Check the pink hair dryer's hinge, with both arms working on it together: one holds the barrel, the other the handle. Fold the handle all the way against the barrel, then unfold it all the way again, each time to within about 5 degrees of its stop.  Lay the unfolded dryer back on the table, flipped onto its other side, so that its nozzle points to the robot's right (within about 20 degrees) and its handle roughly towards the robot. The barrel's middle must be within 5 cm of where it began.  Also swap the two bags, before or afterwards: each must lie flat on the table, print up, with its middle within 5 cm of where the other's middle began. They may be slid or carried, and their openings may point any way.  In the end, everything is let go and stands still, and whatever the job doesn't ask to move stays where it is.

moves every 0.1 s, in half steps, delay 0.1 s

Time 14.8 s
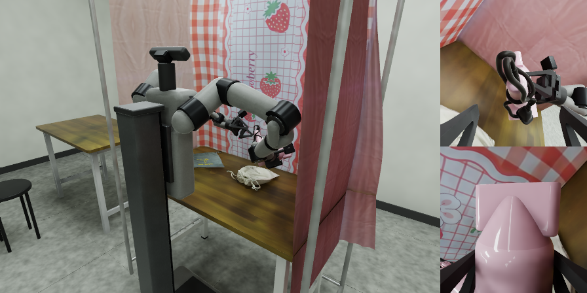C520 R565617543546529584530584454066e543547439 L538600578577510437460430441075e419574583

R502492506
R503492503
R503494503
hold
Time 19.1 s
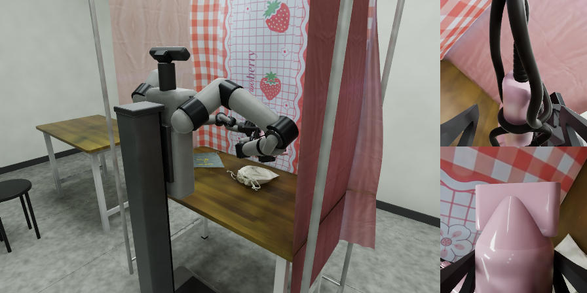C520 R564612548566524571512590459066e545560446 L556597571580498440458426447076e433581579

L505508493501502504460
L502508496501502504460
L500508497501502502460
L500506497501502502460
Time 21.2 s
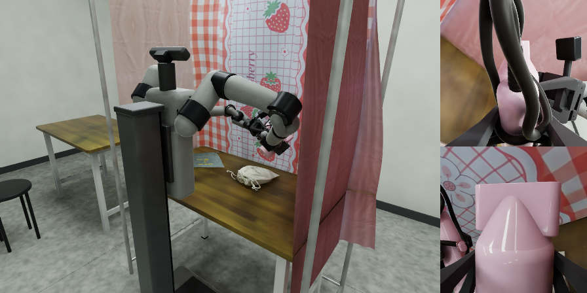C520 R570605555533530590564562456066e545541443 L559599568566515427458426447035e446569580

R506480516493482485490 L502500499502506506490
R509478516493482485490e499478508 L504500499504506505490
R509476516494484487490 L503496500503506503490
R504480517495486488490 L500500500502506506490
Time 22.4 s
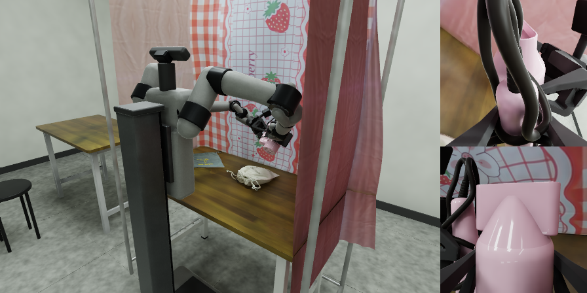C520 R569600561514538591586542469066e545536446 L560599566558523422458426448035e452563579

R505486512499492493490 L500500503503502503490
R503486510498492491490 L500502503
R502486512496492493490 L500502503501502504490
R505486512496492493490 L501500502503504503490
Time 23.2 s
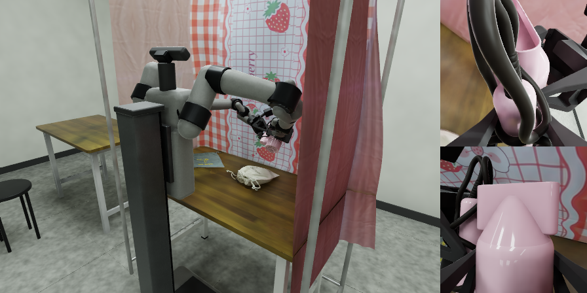C520 R569599563508543590592532477066e545534447 L561598566555526420458426447034e455560578

R500492506
R500492506
R500492506
R500492506
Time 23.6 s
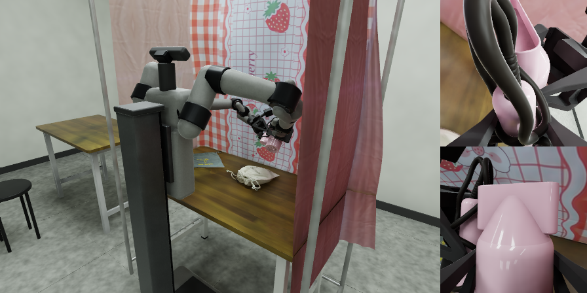C520 R569599563508543590592532477066e545534447 L561599566554527420459426447034e455560578

R500492506
R500494506
R500494506
R500494503
R500494503
R502496499503504503490 L498500501496494495490
R503498495506510508490 L495498504492488491490
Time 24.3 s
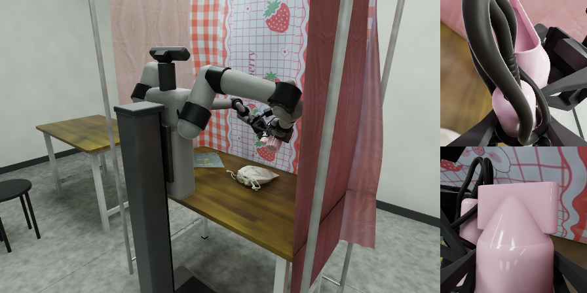C520 R569598563508543590592532477066e545534447 L561599566555527421459426447034e454561578

R504502489510518512490 L492500509487478482490
R504510483511522517490 L486502512483472477490
R503518479511522519490 L481506511479472478490
R500520479512522521490 L482504513479472478490
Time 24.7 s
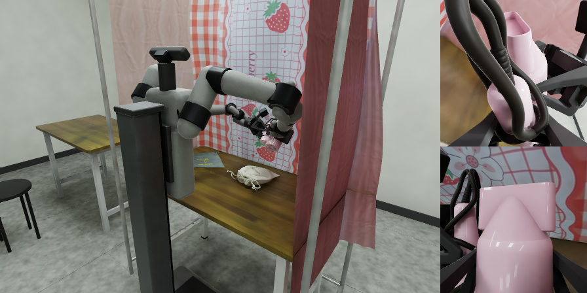C520 R570598562514537592587539470066e545535446 L560598568569515429459427445032e445570580

R500518479511524519490 L483500511481472477490
R498518479510522518490 L481498508482474479490
R496516485506514513490 L485498504486484486490
R497516487506512513490 L488496502486486486490
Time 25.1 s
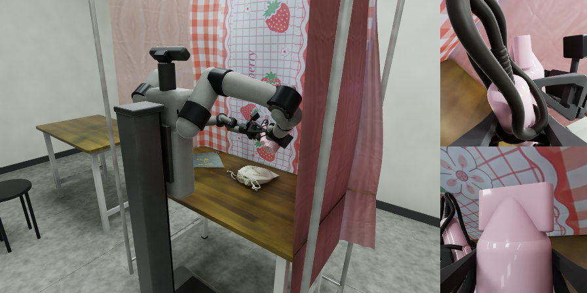C520 R571600559524532592578551462066e544537444 L557600570581499442460426445032e433583578

R498512486509516514490 L490490503486482483490
R494516484506516513490 L487492500486482483490
R490520485506514513490 L487496498486486486490
R493516488506512513490 L489492499487486485490
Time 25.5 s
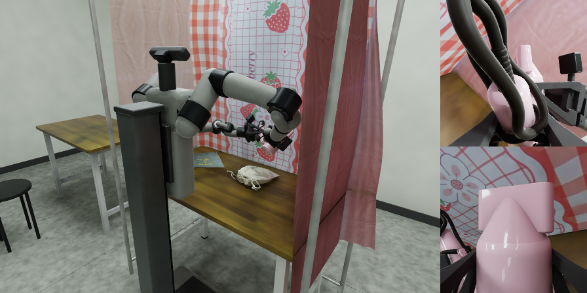C520 R571601557530529591570558458066e544539444 L556600572587488453460426445032e428589574

R494514490505510512490 L490490498487486485490
R491516489505510512490 L488492495488488486490
R491516489505510512490 L489492493488490486490
R491516489505510512490 L489490493488490486490
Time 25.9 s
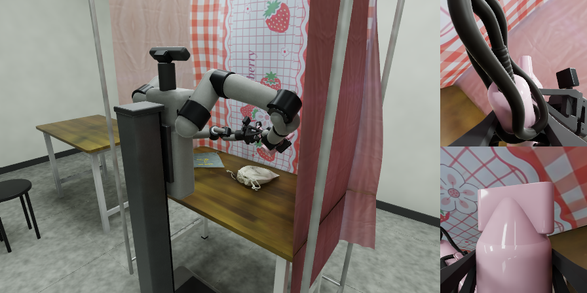C520 R571602555535527590564563456066e544540444 L554601573591479463461427444032e424595570

R491516489503510510490 L491490492488490486490
R491516489503510510490 L491490492488490486490
R492514491503510510490 L492490491490492488490
R492516491503510510490 L494488490490492488490
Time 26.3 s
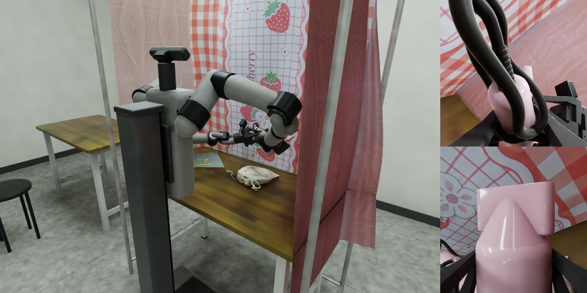C520 R571604554539526588558568455066e544542443 L553601574592472472461426445032e422599566

R492514491505510509490 L494486490490492488490
R492514491502508509490 L494488490490494488490
R492516494502508509490 L495488488493494488490
R492512494504508507490 L495486488493494488490
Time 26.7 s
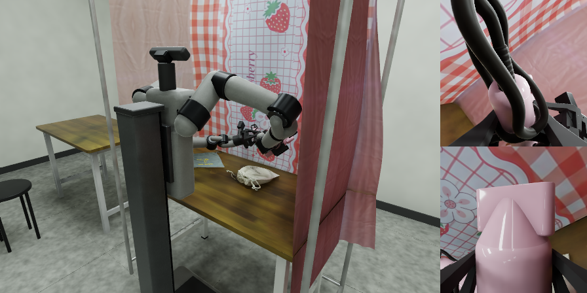C520 R570605553543525587553571454066e545543444 L552602574592466481461426445032e421603563

R495512494501506507490e501498507 L495486488495498491490
R498510494500504506490e501492507 L496486485496502493490
R502504499500502503526 L497482487499502493490
R502502499501502502526 L498482488499502493490
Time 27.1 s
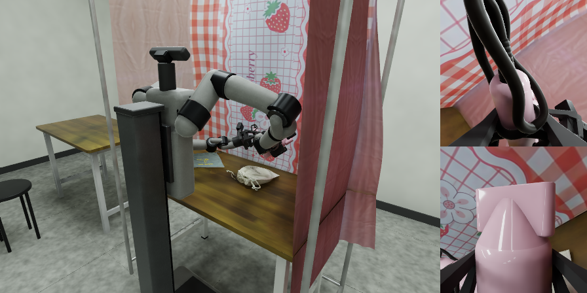C520 R569606553544525586550573454066e545543444 L551602574592464484462425446032e420604561

R502506496498502501523 L498484486499504493490
R499518490495502504505 L499478498499502493490
R499516490 L500476503
R498516491 L501482504
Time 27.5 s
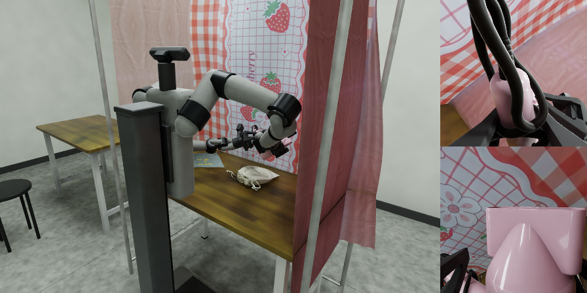C520 R570604554544523587550574455090e545543445 L551603571591463482460425448032e420605560

R499512493 L501488504
R499506496 L500492506
R500504497 L500496506
R502504496 L500496503
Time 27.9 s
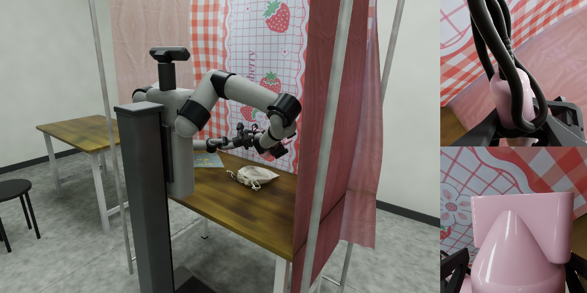C520 R569605553544524586549574454090e545543445 L551601572591462482459426447032e420605560

R503504497
R502502499
hold
R495498488
R488496479
R485490476
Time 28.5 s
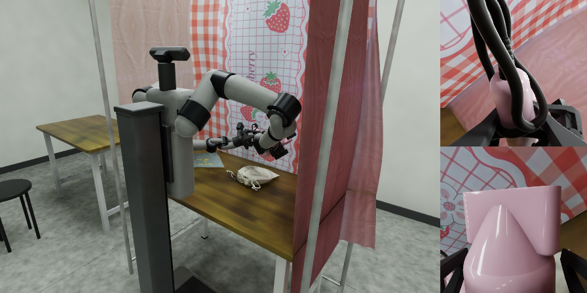C520 R569606551544526586548574453090e544542444 L551601572591462482458426447032e420605560

R493486482
R493484482
R489484481
R486482478
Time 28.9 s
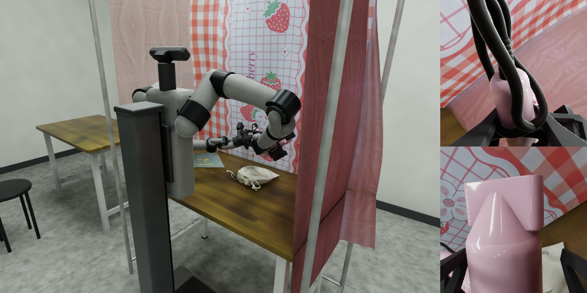C520 R566606547545527585547574452090e543539441 L551601572591461482458426447032e420605560

R488482476
R489482478
R488482479
R489482481
